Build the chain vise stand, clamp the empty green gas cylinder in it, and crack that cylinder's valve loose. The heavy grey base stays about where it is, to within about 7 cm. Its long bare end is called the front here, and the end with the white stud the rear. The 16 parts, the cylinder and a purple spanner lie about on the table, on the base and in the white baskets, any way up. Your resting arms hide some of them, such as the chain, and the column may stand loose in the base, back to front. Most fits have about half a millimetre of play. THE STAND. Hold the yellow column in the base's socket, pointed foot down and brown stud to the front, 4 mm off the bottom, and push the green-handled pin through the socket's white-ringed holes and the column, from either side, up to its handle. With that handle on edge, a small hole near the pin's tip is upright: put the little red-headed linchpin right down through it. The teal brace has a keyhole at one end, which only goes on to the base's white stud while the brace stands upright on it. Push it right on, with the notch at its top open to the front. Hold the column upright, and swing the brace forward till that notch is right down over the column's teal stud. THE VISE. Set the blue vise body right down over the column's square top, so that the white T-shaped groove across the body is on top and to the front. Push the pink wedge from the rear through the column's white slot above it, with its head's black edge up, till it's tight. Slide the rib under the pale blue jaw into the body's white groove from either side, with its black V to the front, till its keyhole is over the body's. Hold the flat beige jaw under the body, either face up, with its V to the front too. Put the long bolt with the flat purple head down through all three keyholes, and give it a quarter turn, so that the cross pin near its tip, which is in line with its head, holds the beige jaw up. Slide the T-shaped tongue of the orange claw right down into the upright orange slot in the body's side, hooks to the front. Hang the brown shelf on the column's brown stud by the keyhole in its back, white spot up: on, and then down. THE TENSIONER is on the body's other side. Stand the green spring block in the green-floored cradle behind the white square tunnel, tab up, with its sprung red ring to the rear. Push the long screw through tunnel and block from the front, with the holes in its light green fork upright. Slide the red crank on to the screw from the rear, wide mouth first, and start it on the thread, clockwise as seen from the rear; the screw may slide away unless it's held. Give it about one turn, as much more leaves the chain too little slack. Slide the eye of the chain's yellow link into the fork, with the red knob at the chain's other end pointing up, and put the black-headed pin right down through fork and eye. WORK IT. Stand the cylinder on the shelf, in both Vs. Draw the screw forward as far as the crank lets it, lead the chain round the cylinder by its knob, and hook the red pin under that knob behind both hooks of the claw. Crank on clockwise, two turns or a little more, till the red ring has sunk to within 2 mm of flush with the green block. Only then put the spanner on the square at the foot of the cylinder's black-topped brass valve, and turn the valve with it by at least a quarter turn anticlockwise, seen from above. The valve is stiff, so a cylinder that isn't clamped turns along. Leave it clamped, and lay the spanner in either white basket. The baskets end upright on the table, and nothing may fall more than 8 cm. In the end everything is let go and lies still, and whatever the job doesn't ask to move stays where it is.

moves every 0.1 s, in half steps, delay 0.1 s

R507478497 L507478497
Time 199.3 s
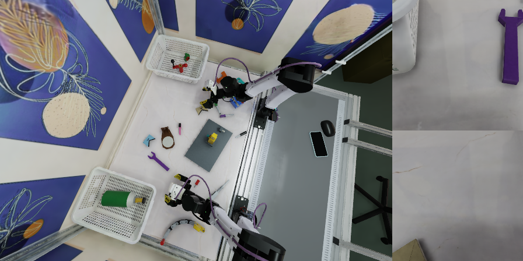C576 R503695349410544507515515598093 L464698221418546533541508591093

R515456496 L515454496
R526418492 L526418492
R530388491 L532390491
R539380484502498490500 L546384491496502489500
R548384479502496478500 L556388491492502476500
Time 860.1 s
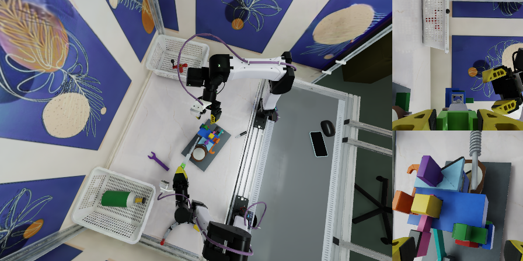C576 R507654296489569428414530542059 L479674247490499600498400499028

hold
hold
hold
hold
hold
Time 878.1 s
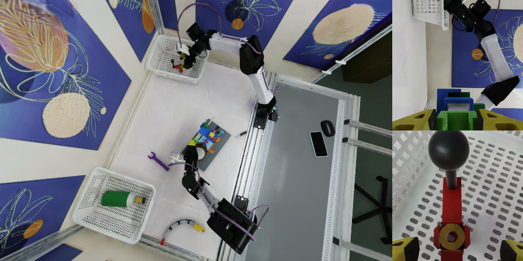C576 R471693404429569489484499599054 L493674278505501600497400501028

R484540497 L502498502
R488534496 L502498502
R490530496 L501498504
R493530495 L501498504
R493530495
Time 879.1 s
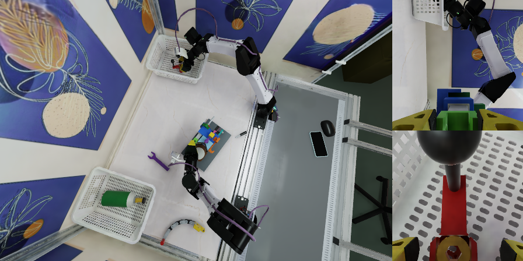C576 R468699403430570488483500598054 L493674278505501600497400501028

L502498502
L502498502
R502498500500500500460 L501498504
R502498500500500500460 L502498502
R502498500500500500465 L502498502
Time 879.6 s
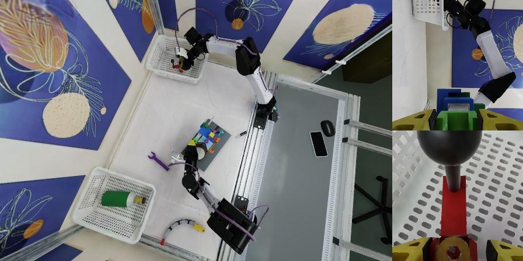C576 R468699403430570488483500599031 L493674278505501600497400501028

R502498500500500500473 L502498502
R502498500500500500473 L502498502
R502498500500500500473 L502498502
L501498504
L502498502
L502498502
L502498502
L502498502
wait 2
L502498502
R500474498 L502498502
R500448498
R502410498
R502374498 L502498502
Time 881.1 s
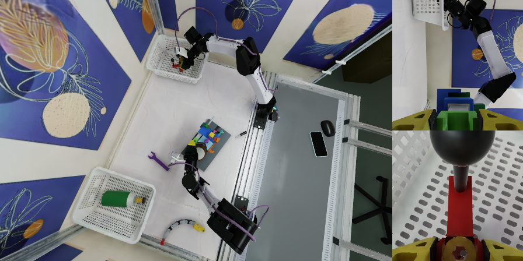C576 R468697403430570488483500599028 L493674278505501600497400501028

R511356492496504501490 L502498502
R523352482488508498490 L502498502
R546366465474518498490 L502498502
R560370453464526498490
R572384441456532499490
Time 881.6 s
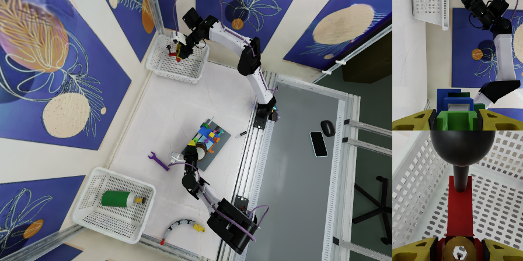C576 R468673403428568490488502599028 L493674278505501600497400501028

R575382439453534504490
R577390438452534506490
R575400439452534508490
R573412439452534510490
R569420438453532513490
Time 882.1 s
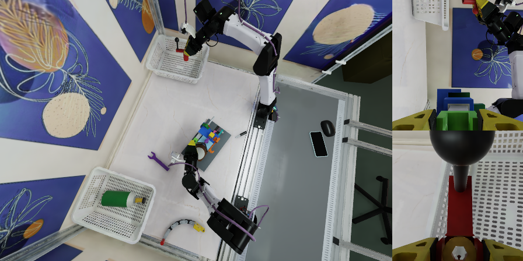C576 R482658393427567488510528596028 L493674278505501600497400501028

R548432455466524513490
R544432456469524515490 L502498502
R548434453467524517490 L502498502
R546448457471520514490 L502498502
R548440453471520516490 L502498502
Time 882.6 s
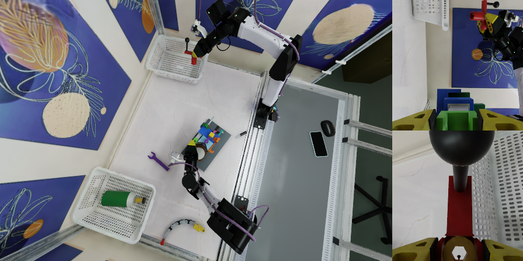C576 R494652384425564486527549583028 L493674278505501600497400501028

R550440452471522518490
R544454454473518516490 L502498502
R549456451471518516490 L502498502
R551458450469520517490
R544466456473516514490 L502498502
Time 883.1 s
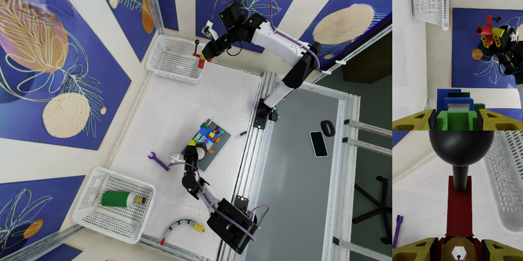C576 R504648375421560486536564568028 L493674278505501600497400501028

R549470451471518514490
R549472447469518515490
R544482453471516514490 L502498502
R547484451469516513490
R545486449467518515490
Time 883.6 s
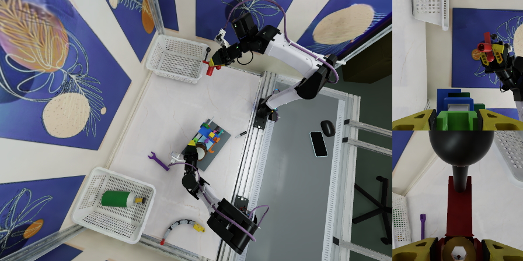C576 R514649366419556486544576549028 L493674278505501600497400501028

R540492456471514514490
R542496452469516513490
R542498452467516515490
R537502457471514514490
R538506455469514513490 L502498502
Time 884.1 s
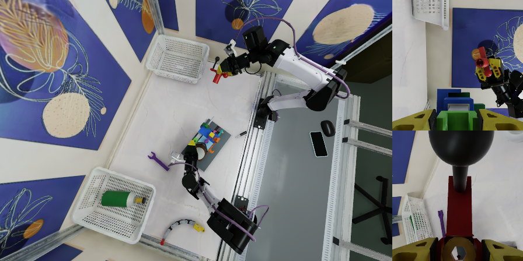C576 R524653357416552485547584526028 L493674278505501600497400501028

R536512455467514513490
R531512460470512511490
R533518459468512511490
R531522458466514513490
R528522462470512511490
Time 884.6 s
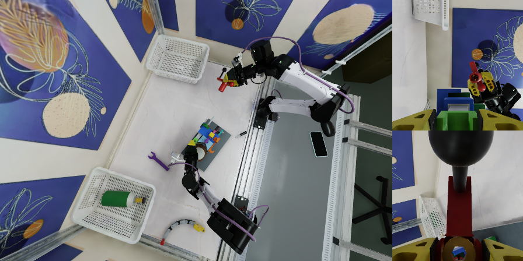C576 R532660349414548484548588504028 L493674278505501600497400501028

R527528460468512511490
R522528463467512513490 L502498502
R517524468474508512490
R509520467476506510490
R501512470480506511490 L502498502
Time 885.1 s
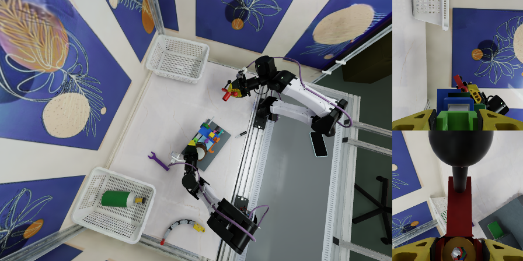C576 R539670341411543484546587481028 L493674278505501600497400501028

R499516469480506511490 L502498502
R500508478487504508490 L502498502
R490496486495506507490 L502498502
R483488491501504508490 L502498502
R482490489503504509490 L502498502
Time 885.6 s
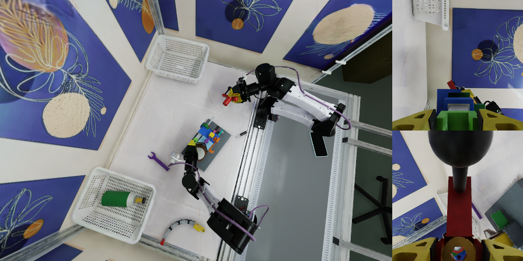C576 R539673335410540480544584470028 L493674278505501600497400501028

R483492495505506507490
R482490497505508507490 L502498502
R482488497507506509490 L502498502
R482488499507506509490
R485488504507508509490 L502498502
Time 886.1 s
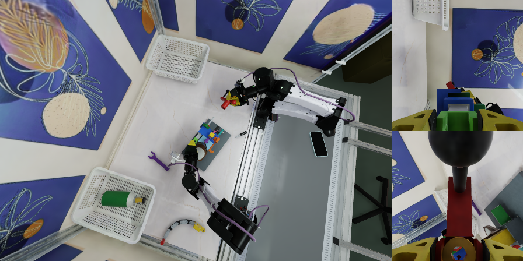C576 R537674331411540479545584469028 L493674278505501600497400501028

R489486506507506509490 L502498502
R492486511507506509490
R494486511507506509490 L502498502
R494486509507504509490 L502498502
R495486507505504509490 L502498502
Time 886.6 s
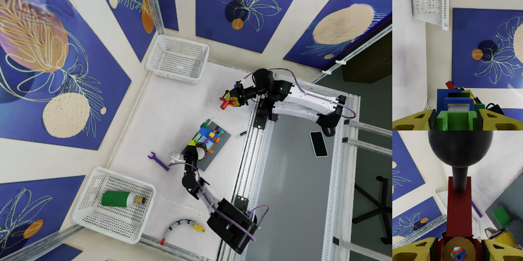C576 R536674331411540481545584469028 L493674278505501600497400501028

R495490505505502509490
R495494503503502507490
R498494502
R498496500
L502498502
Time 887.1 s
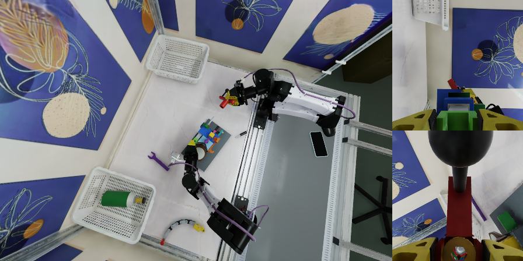C576 R536673332409537483541586470028 L493674278505501600497400501028

hold
hold
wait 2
R490502486
R482502475
R466502458
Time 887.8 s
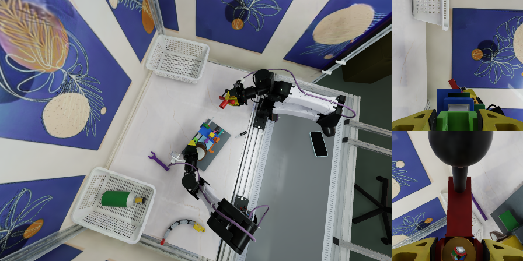C576 R535672330409537482541586471028 L493674278505501600497400501028

R456504456498508500490 L502498502
R451506464498512498490
R451504476498518500490
R460496499500520502490
R463490502501520506490 L502498502
